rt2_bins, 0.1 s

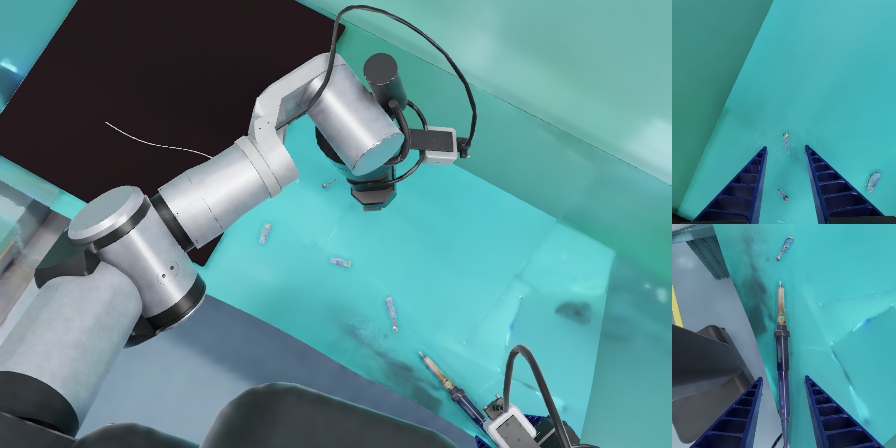R 185 -208 48, 30 49 -82, 86 -51 0, 43. L 457 23 33, 8 -22 -97, -94 -34 0, 40. Camera 147 -11 1113, 21 7 -98, 31 -95 0

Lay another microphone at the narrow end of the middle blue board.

0 128 128 128 128 128 128 147 128 127 124 128 128 131 207
